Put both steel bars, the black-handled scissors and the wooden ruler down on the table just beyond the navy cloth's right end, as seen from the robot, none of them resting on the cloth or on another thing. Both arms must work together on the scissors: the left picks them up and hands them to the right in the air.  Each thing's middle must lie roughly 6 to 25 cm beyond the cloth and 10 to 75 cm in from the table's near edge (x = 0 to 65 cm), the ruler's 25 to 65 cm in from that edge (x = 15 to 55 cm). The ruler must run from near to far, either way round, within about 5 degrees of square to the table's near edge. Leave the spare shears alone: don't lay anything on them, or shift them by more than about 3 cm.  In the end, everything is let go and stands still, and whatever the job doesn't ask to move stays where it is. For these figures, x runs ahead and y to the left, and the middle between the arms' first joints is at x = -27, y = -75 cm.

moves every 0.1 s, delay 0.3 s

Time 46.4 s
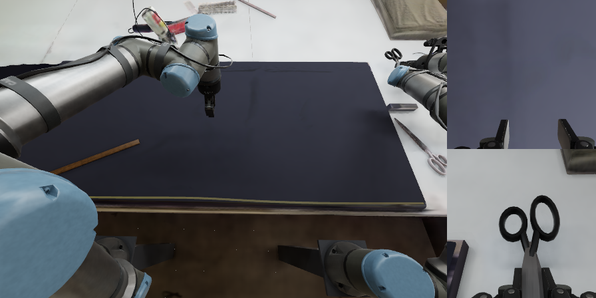C565 R715675442501569572600500499022 L490654362501600499501501600052

L396508517501494500500
L382510510500492501500
L373511500500491501500
L368513488500491500500
L367514474500491500500
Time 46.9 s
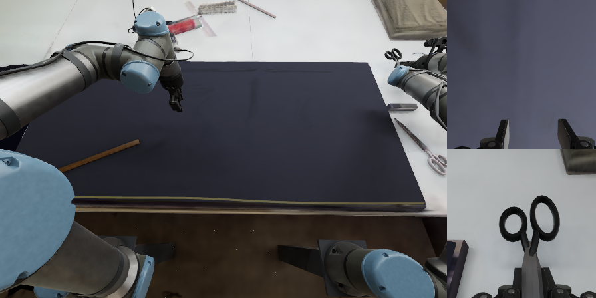C565 R715675442501569572600500499022 L454656370501600500494500600052

L372515461500491500500
L379516450500491500500
L390517441500491500500
L403517434500491500500
L418516431500491500500
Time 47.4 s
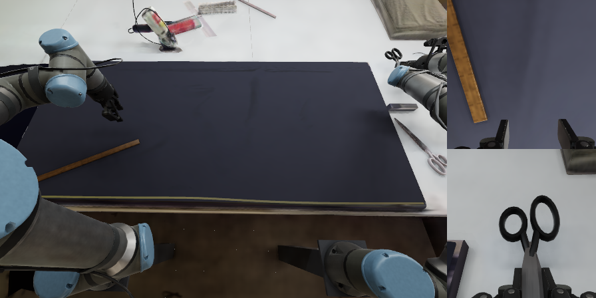C565 R715675442501569572600500499022 L394662360500600500479500598052

L432515431500492500500
L446514436500493500500
L459513442500494500500
L470511452500495500500
L480508464500496500500
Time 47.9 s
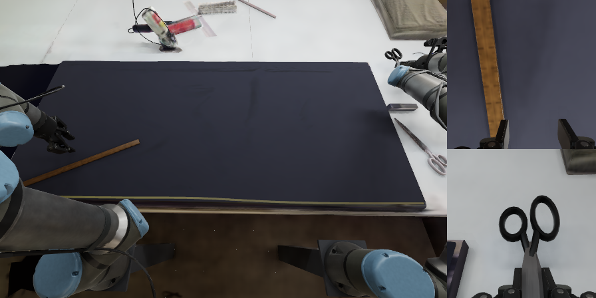C565 R715675442501569572600500499022 L354670330500600500465500594052

L488505478
L495503490
L499502497
hold
hold
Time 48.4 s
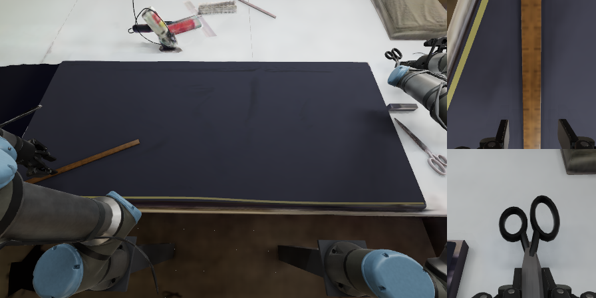C565 R715675442501569572600500499022 L343673312500600500459500591052

hold
R500506500 L500505500
R500512500 L500509500
R500517500 L500512501
R500518500 L500512501
R500513500 L500508501
R500512500 L500509500
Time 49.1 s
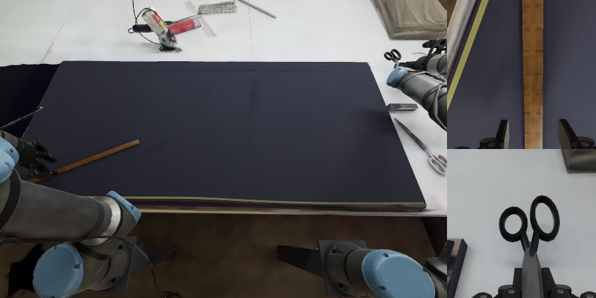C565 R715677442501569572600500499022 L342675312500600500459500591052

R500513500 L500510501
R500517499 L500513501
R500517499 L500512501
R500512500 L501508500
R499510500 L501506500
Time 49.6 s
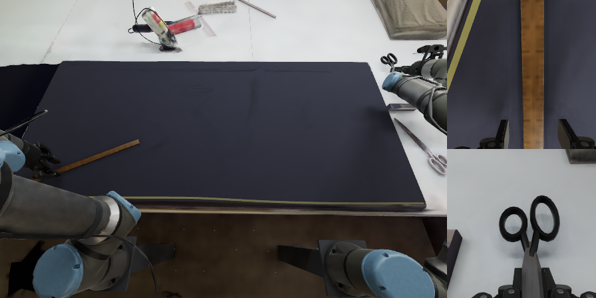C565 R715683442501569572600500499022 L342680312500600500459500591052

R500507500 L501505500
R499505500 L500505500
R499504500 L500503500
R500502500500500500536 L500501500499500499460
R500501500499500500536 L501500500499500499460
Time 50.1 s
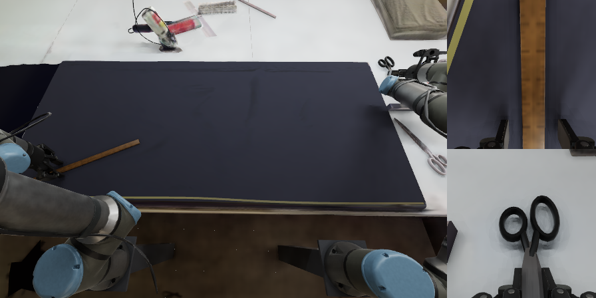C565 R715688442501569572600500499022 L342683313500600500459500591052

R499501500499500500536 L501500500500500500460
R499502499499500500526 L500500500500500500466
R499500500500500500514 L500500500500500500477
L500500500500500500477
L500500500500500500477
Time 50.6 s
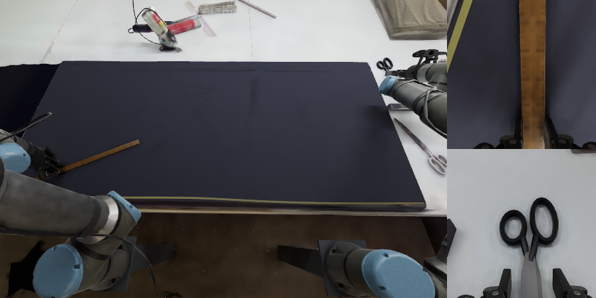C565 R715688442501570572600500499051 L342683312500600500459500591023

R500499500
R500492500 L500495500
R500486500 L500491500
R500482500 L500487501
R500484500 L500487501
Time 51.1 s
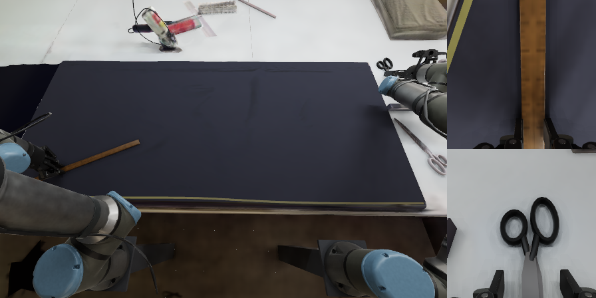C565 R715688442501570572600500499058 L342683312501600499459501591023

R500484500 L499487501
R500484500 L499487500
R500485500 L499489500
R500491500 L499493500
R500497500 L499497500
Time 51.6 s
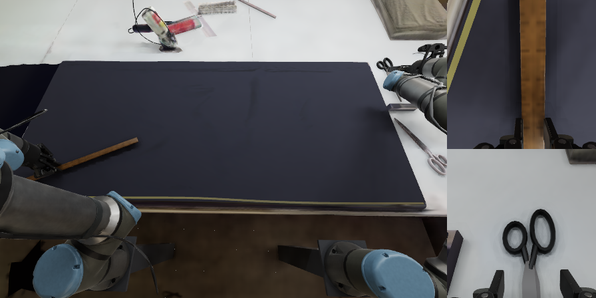C565 R715681442501570572600500499058 L342678313501600499459501591023

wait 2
L500499503
L503497512
L508495525500502500490
L514493538500503500490
L521492550500504500490
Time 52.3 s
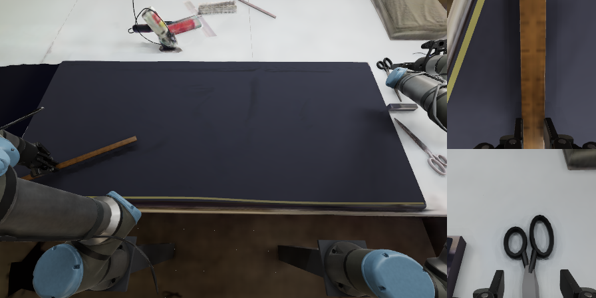C565 R715678442501570572600500499058 L342676313501600500459501591023

L530491561500505500490
L542490571500506500490
L555489577500506500490
L570489581500506500490
L586491582500507500490
